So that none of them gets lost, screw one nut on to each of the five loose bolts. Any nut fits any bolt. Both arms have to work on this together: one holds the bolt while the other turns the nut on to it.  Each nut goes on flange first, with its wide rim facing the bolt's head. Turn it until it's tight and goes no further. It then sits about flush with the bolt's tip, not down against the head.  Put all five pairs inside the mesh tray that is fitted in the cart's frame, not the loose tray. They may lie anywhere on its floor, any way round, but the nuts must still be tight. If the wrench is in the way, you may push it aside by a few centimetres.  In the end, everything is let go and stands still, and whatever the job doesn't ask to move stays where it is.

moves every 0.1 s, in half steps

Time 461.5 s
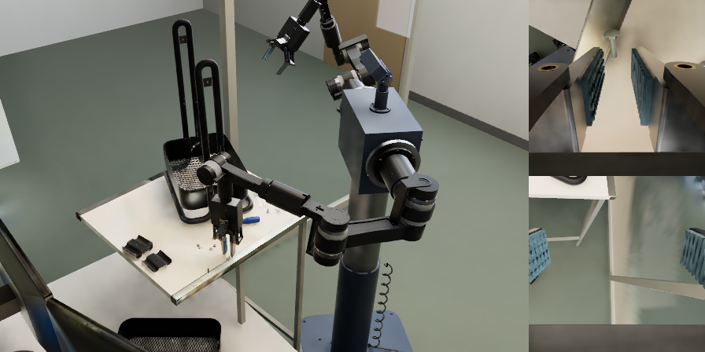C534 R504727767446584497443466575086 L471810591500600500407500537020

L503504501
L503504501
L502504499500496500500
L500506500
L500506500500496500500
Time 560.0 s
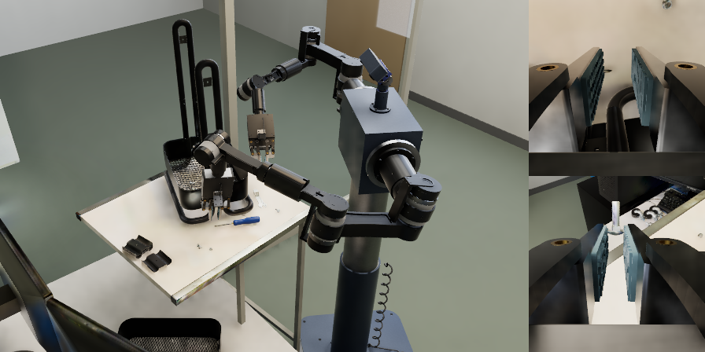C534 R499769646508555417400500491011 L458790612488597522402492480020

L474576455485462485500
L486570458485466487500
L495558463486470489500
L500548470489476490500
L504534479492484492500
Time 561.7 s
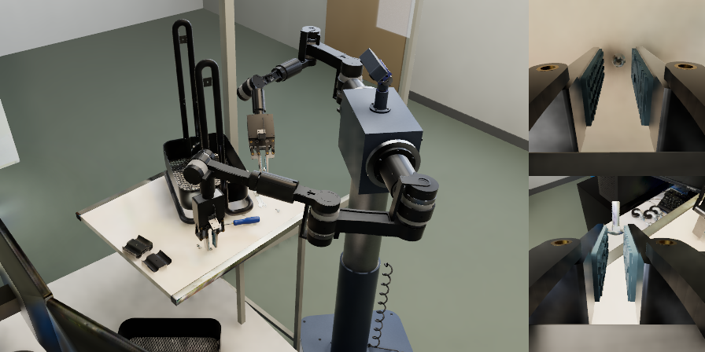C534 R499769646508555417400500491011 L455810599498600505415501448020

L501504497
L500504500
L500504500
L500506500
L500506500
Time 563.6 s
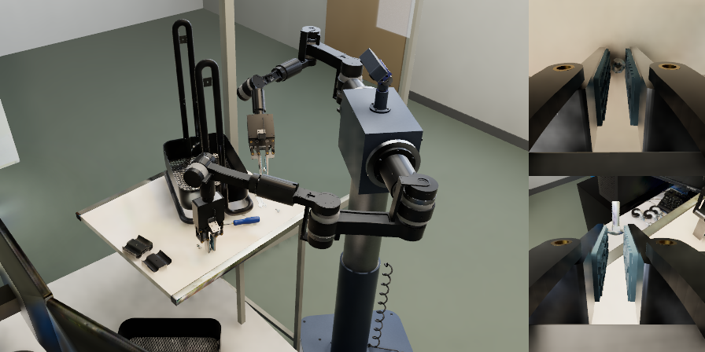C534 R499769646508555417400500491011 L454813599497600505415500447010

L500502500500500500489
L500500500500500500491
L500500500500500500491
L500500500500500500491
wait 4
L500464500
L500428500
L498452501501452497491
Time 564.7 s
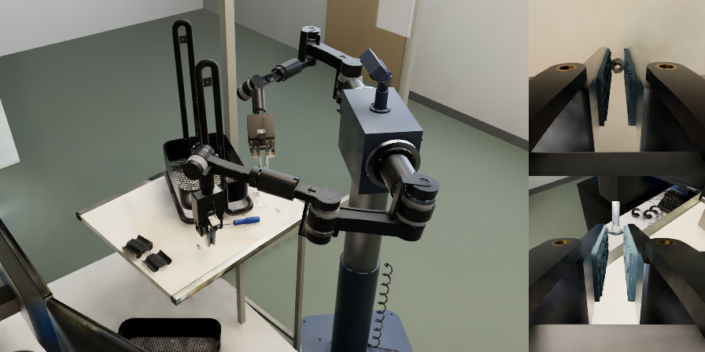C534 R499769646508555417400500491011 L454805598498600505420501440009

L500486500503404497491
L501500502503398497491
L499500498502398495491
L500500500502396495491
L501500502502396495491
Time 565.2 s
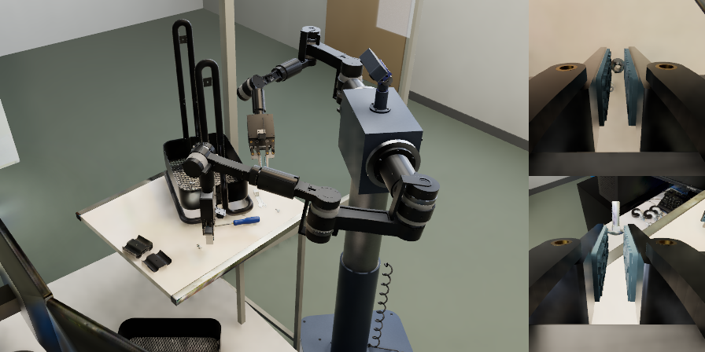C534 R499769646508555417400500491011 L454804598498600505508505400009

L499498498502396495491
L499500498502396495491
L500500500503398497491
L500500500503398497491
L499500498502396495491
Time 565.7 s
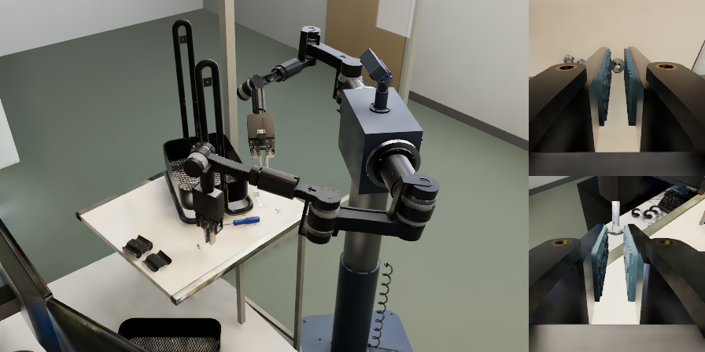C534 R499769646508555417400500491011 L455804598498600505590504457009

L500498500502396495491
L500500500502396495491
L500500500502396495491
L500500500501444497491
L500500500500492500491
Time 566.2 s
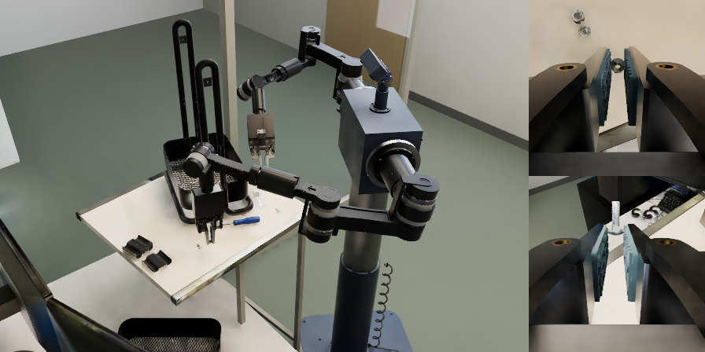C534 R499769646508555417400500491011 L455804598498600505595500532009

hold
hold
L499496503501500502491
L499488512503502503491
L500476520506502504491
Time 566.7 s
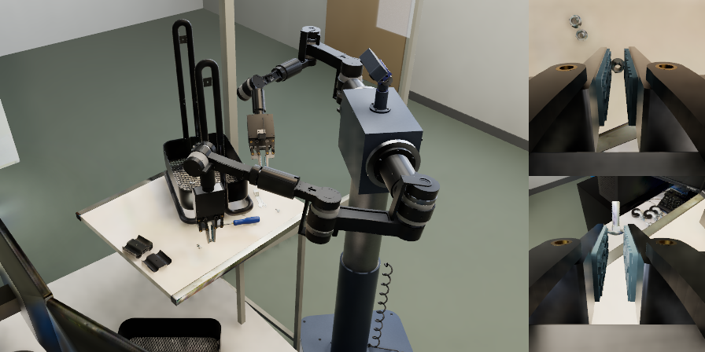C534 R499769646508555417400500491011 L455803600498600506595500531009

L500464530510502507491
L505454537512504508491
L515446544515506509491
L527442547517506510491
L538440547517506508491
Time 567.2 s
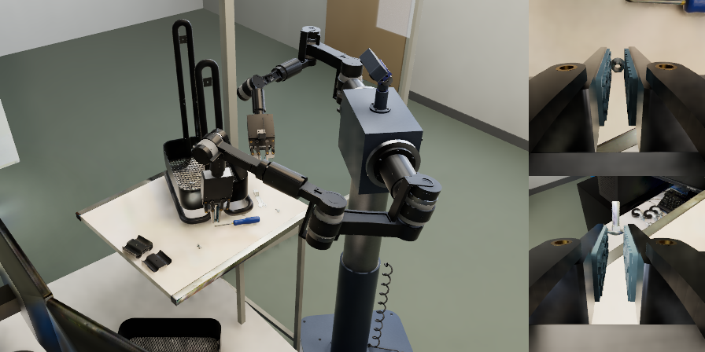C534 R499769646508555417400500491011 L459791610491598518596503527009

L550438548516506506491
L564440551518506505491
L577442547518508505491
L588448542517508504491
L593456538515506500491
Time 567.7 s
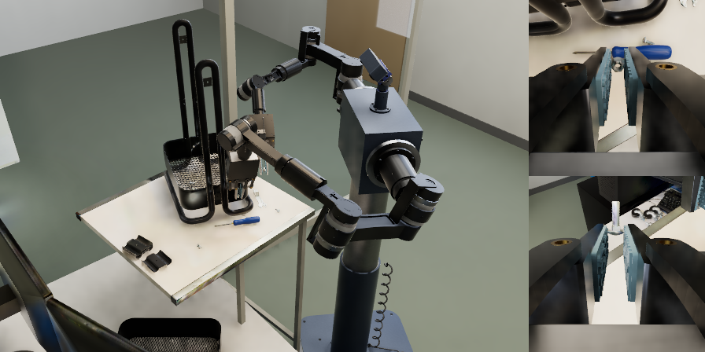C534 R499769646508555417400500491011 L480775625489593535598503521009

L592464531513506499491
L591470528511506500491
L581478521510506498491
L570484515508504499491
L551490511505502498491
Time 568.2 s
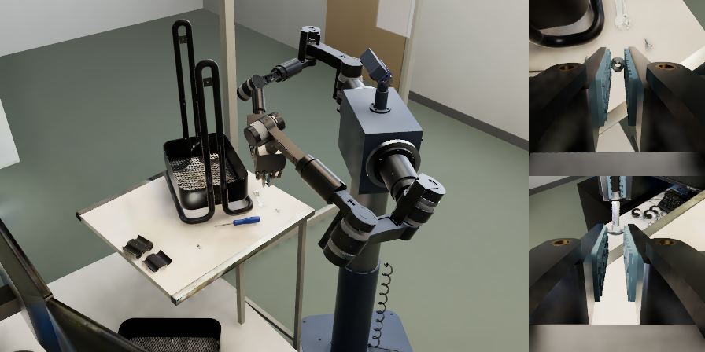C534 R499769646508555417400500491011 L502769631493590544599500517009

L529494507
L509496500
L502498499
hold
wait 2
R507516482496496500490
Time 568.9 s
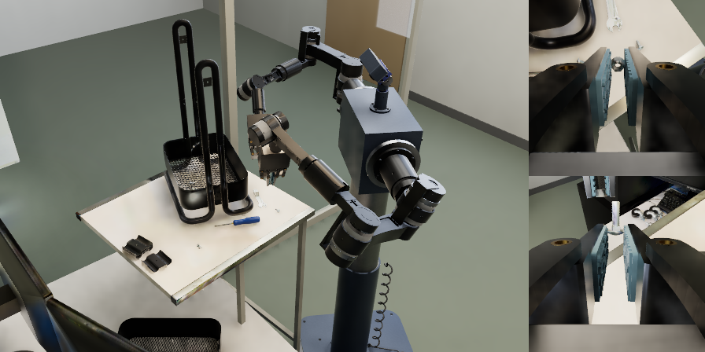C534 R499769646508555417400500491011 L504768631493589545599499517009

R522542446489488496490
R527548442488488492490
R518524470496494495490
R506506493
hold
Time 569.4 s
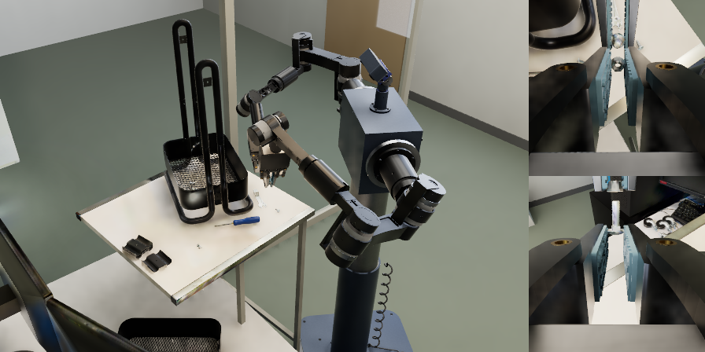C534 R503776637515550415401502484011 L504768631493589545599499517009

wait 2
L499500503
L500500504
L500500504
L498498505
L498498505
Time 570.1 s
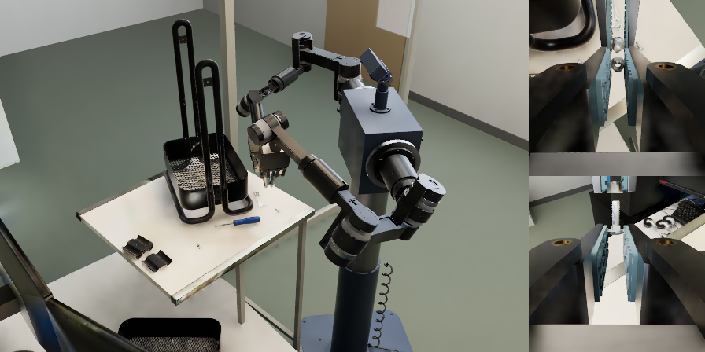C534 R503776637515550415401502484011 L504768632493589545599499517009

L497498503
L498498505
L500498504
L500500504
L498500505
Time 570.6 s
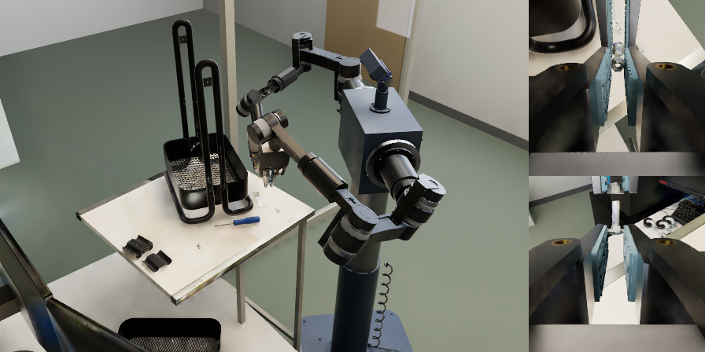C534 R503776637515550415401502484011 L504768633493589545599499517009

L498498505
L500498504
L499502503
L499504503
L499504503
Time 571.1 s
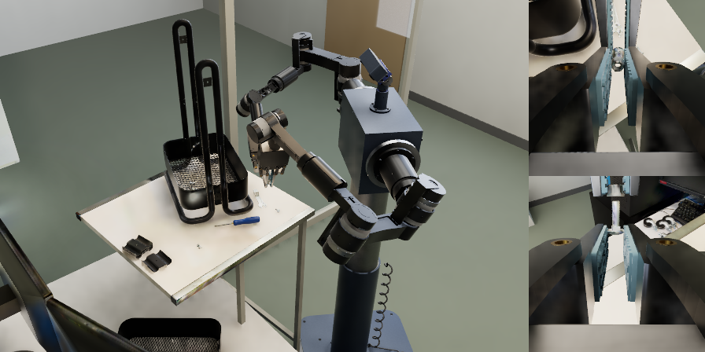C534 R503776637515550415401502484011 L503768634493589545599499517009

L499502503
L499504503
L499504503
L500504504
L499504503
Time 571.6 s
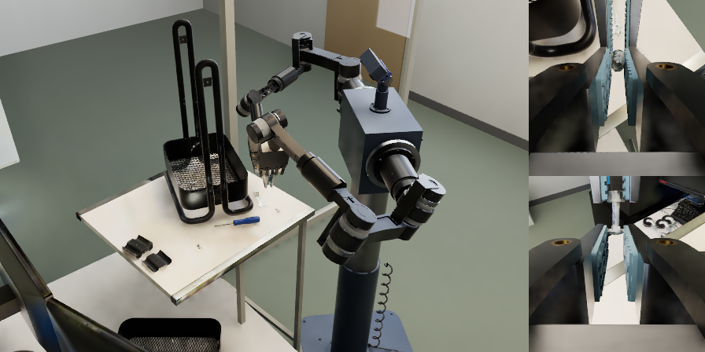C534 R503776637515550415401502484011 L503768635493589545599499517009

L499506503
L499504503
L500500500
hold
hold
L500498500
L501496497
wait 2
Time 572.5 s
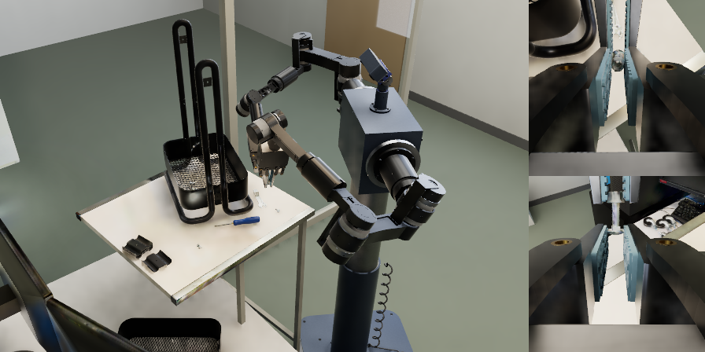C534 R503776638515550415401502484011 L503769635493589545599499517009

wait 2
L501500502496542521491
L501502502492582541491
L499504503493588544491
L499504503493590544491
L500504500491590545491
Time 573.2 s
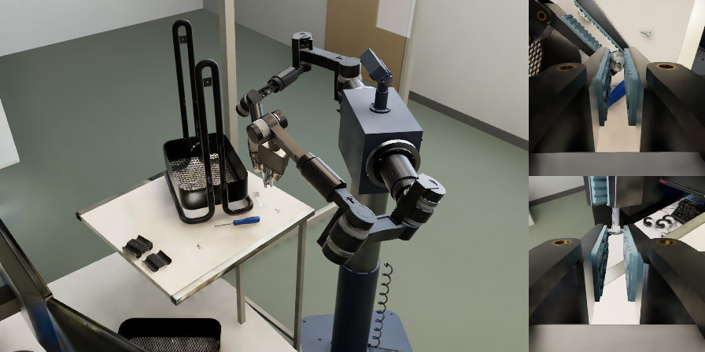C534 R503776638515550415401502484011 L503769635493589545582531451009

L501504502491590545491
L499504503491590545491
L501504502491588545491
L500502500493590544491
L498502501493590544491
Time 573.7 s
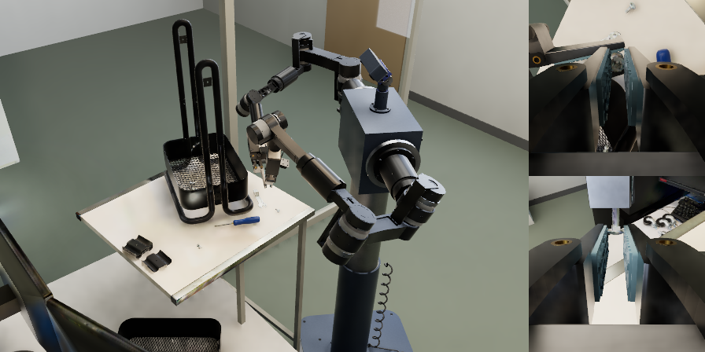C534 R503777638515551415401502484011 L503769635493589544485543411009

L498502501491588545491
L500500500491590545491
L500500500491590545491
L501502502491590545491
L498500501493590544491
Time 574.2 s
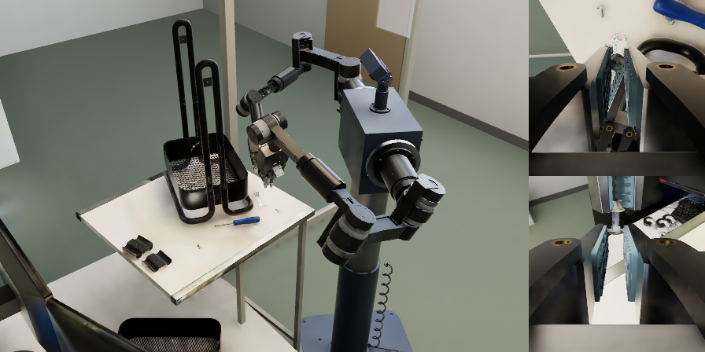C534 R503776638515551415401502484011 L503770635492589544409512461009

L500500500493590544491
L500500500491588545491
L498500501491588545491
L500500500491592545491
L501500502491590545491
